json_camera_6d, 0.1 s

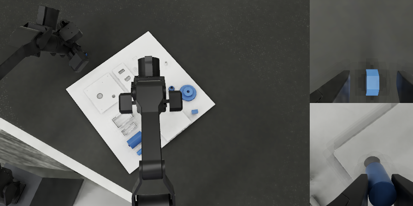R -13 8 847, 0 13 99, 100 -5 1, 12. L -269 -191 944, 39 -4 92, 63 74 -23, 30. Camera 897, -1 -29 -96
{"right": {"position": [-0.013, 0.008, 0.847], "rotation": [-0.047, -0.991, 0.126, 0.999, -0.046, 0.008], "gripper": 0.012}, "left": {"position": [-0.269, -0.191, 0.944], "rotation": [0.674, -0.668, -0.315, 0.629, 0.742, -0.230], "gripper": 0.030}}

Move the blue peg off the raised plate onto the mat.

{"right": {"position": [-0.013, 0.008, 0.843], "rotation": [-0.047, -0.991, 0.126, 0.999, -0.047, 0.008], "gripper": 0.007}, "left": {"position": [-0.269, -0.191, 0.944], "rotation": [0.674, -0.668, -0.316, 0.629, 0.743, -0.229], "gripper": 0.029}}
